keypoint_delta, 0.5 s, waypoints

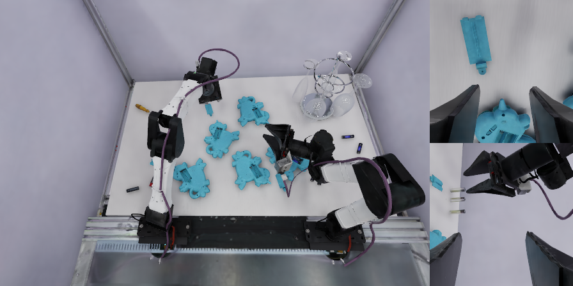R 142 751 456, -95 1 32, 3 -99 10, 57. L -66 828 683, 7 83 55, 98 -15 10, 46. Camera 934, -6 87 49, 100 6 0

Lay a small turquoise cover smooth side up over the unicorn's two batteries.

R497497497499503497499494494 L498559518453515499447494478
